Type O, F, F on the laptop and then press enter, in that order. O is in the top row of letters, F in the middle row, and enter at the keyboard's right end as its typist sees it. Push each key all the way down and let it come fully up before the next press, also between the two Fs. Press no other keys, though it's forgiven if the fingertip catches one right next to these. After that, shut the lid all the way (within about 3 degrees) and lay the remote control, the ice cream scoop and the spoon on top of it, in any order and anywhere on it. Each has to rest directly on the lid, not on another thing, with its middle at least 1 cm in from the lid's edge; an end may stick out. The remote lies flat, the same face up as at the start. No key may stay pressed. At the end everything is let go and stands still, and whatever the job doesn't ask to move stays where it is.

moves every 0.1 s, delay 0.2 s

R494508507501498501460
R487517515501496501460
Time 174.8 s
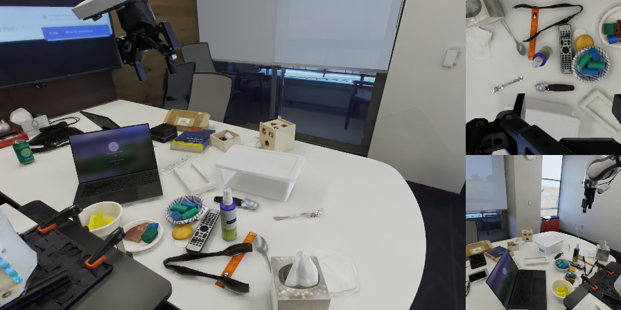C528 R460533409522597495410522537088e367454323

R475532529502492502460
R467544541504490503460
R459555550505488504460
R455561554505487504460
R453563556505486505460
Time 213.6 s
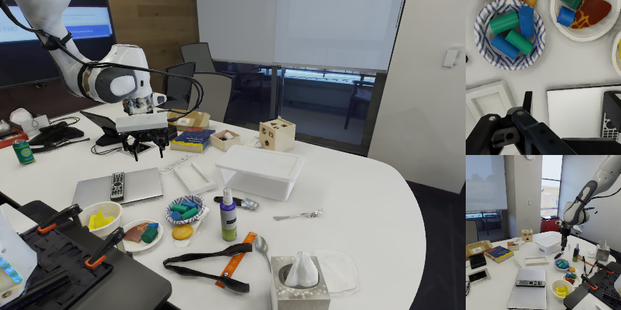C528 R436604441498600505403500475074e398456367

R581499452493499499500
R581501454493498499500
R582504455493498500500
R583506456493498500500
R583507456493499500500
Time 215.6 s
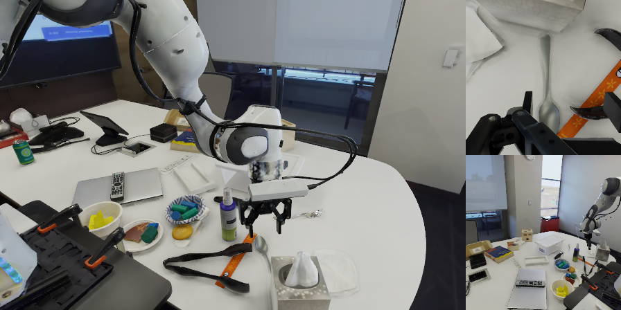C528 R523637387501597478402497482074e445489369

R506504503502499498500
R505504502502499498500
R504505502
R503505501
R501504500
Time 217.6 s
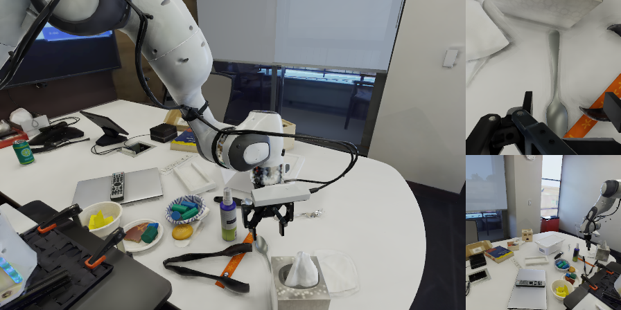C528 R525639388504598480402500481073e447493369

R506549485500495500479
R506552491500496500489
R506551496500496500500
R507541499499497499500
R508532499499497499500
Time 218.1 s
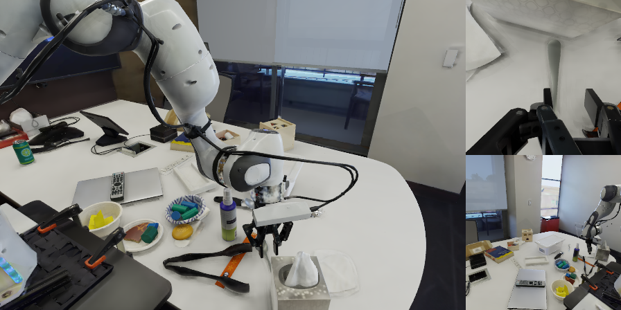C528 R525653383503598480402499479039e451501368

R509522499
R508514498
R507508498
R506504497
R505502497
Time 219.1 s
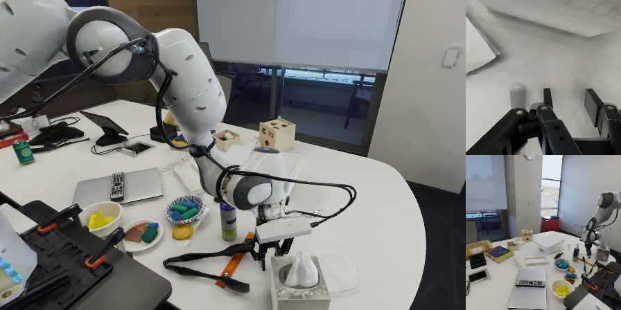C528 R527662383505598480403500477039e454510369

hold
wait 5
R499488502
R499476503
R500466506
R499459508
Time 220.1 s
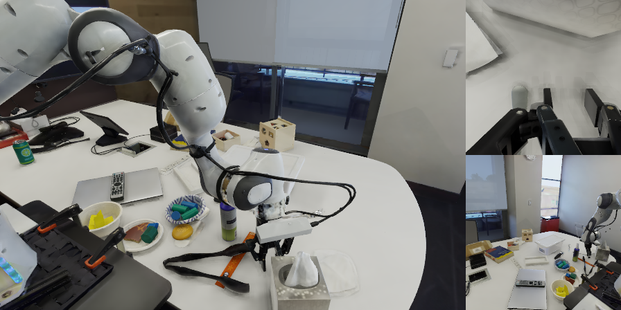C528 R528661383505598479403500476039e453509370

R500464519
R500472529499502503500
R502483539499502504500
R506491544499502503500
R508502540499503503500
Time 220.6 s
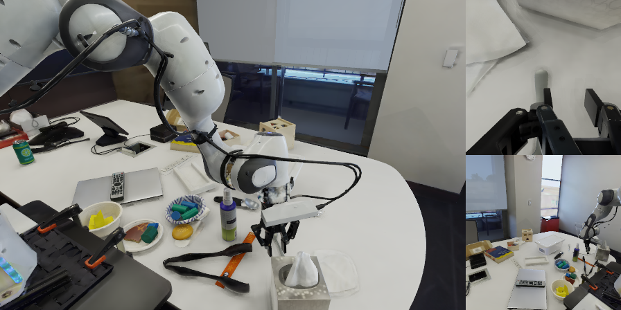C528 R532652389507598480403502476039e452505371

R510513533499503502500
R507525520499504502500
R505533511499504502500
R502533504499504502500
R501528502499504502500
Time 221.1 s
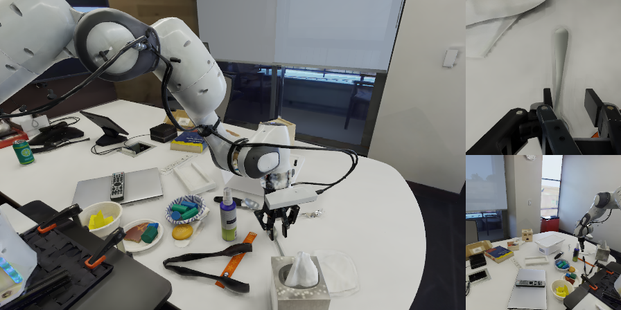C528 R535653402506598480403501475039e452510376

R501519502499504501500
R501512502500504501500
R501505502500504501500
R501501502500504501500
R500499501500504501500
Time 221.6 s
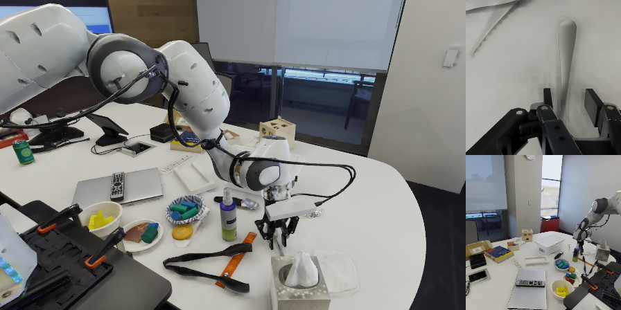C528 R535662402506598480403500475039e453519377

R499499501499503501500
R498499500499503501500
R498500500499503501500
R497500500499503501500
R498500501
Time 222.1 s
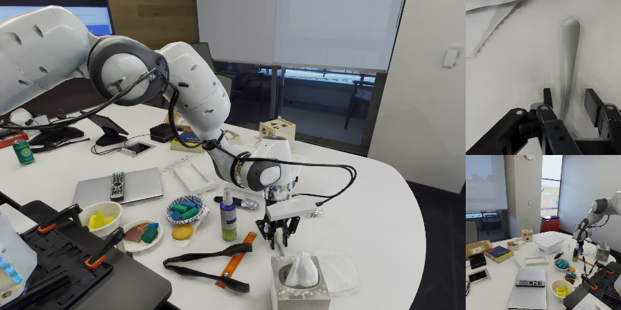C528 R536662403506598480403501476039e453520377

hold
hold
hold
hold
hold
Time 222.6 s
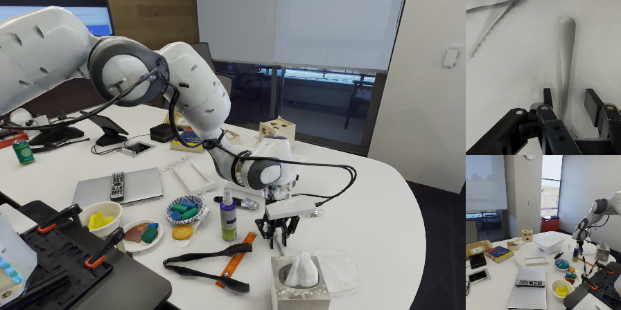C528 R535662403504598479402500478039e453520377

R500500499500500500462
R500500499500500500462
R500500499500500500465
R500500499500500500476
R500499499500500500485
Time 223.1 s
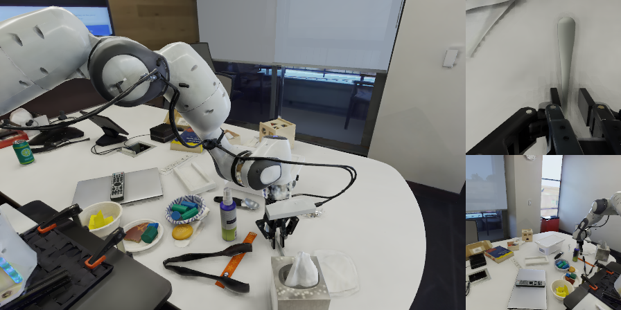C528 R535662403504598479402500478020e453520377

R500499499500499500491
R500499500500499500491
R500500500500500500491
hold
hold
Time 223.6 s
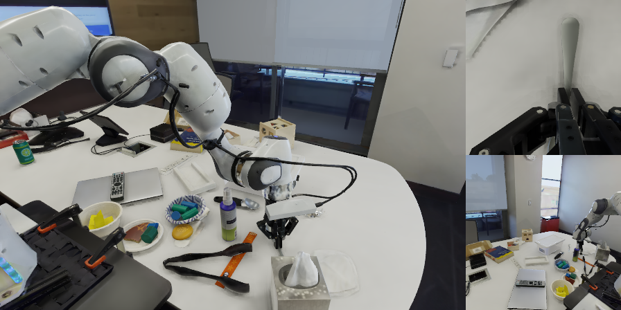C528 R535662403504598479402500478009e453520376

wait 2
R500489500
R500478500
R499455500
R497434500
R489413501
R481400502
R470396505
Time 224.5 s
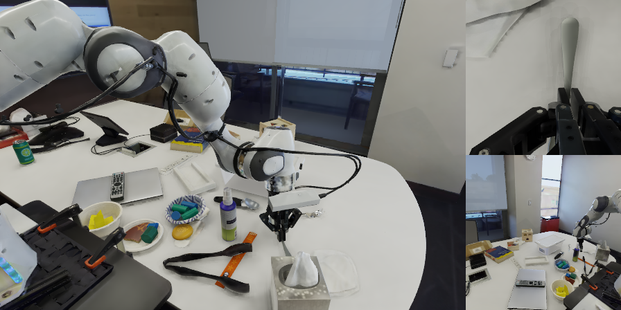C528 R538653404506598480402501479009e452514376

R461397507500498502491
R447406514500498502491
R438414519500498502491
R425430528
R416443534500499502491
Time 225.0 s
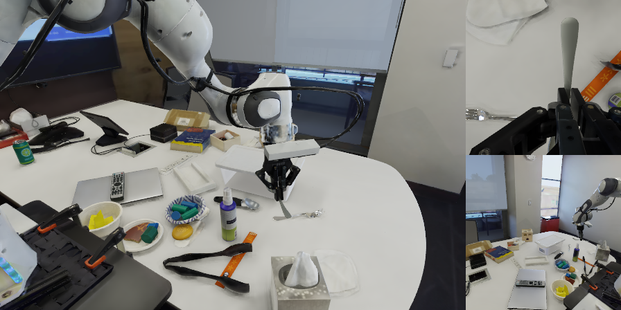C528 R533617410506598480403501477009e442489373

R409462539
R406476541500499502491
R406488541
R407494541500499501491
R409496541
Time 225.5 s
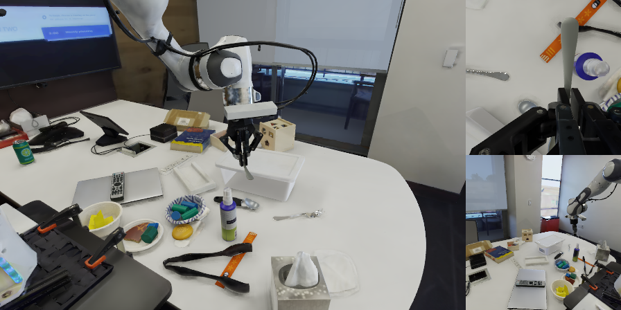C528 R503600429506598479403500474009e425472375

R412496541501499500491
R414495541
R416495542501499500491
R417495542
R418496542
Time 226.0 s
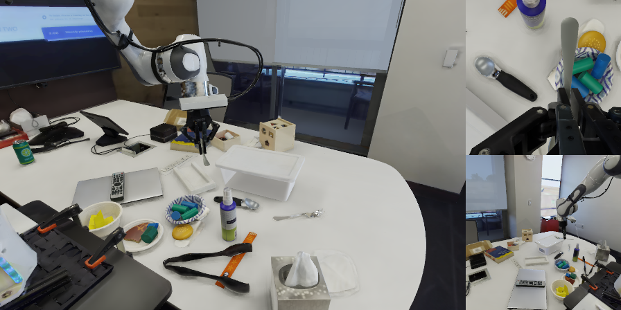C528 R473600447506598479404500471009e415467379

R418496542500500501491
R418496542
R419500544500500501491
R421504547
R425519547500500502491
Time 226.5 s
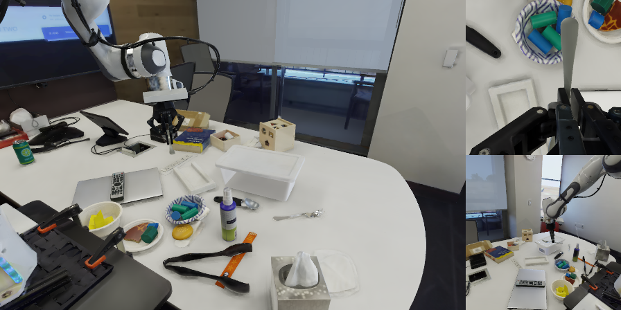C528 R442599466508598480405501469009e407467386

R429533547
R439554541499500502491
R448570538
R463582531
R474590528
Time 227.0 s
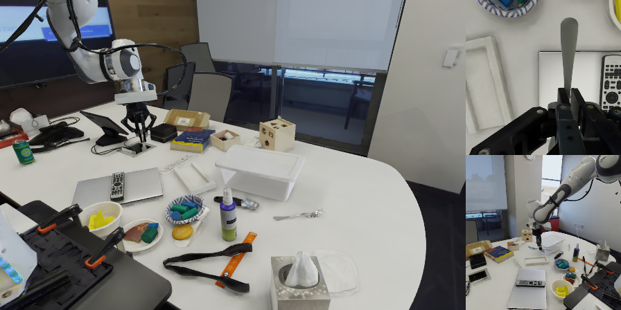C528 R411608483507598480406500467009e401475398

R486588522
R493583518
R498572514
R500563512
R502551511
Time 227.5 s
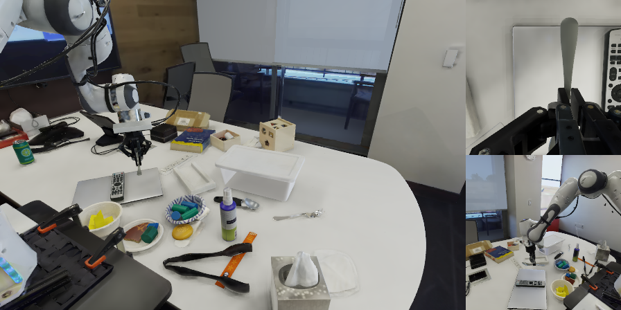C528 R403639488505597478405498468009e402494412

R502543510
R502533509502499498491
R502526508502499498491
R503516507502499498491
R503510506502499498491
